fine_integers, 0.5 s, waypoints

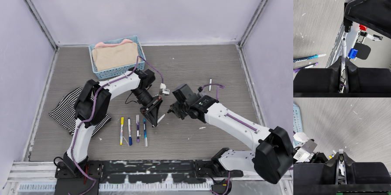R 247 -117 123, 54 11 -83, -65 -57 -50, 12. L 182 -33 114, -61 -61 -50, -34 -37 86, 8. Camera -159 -9 949, 49 1 -87, 0 -100 -2
24671,-11711,12256,-24252,12134,-6421,1173,18199,-3300,11382,19806,-8034,-4837,816

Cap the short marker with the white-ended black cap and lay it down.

24261,-11252,12160,-24330,11911,-6370,0,17939,-3480,11586,19877,-8018,-4750,0
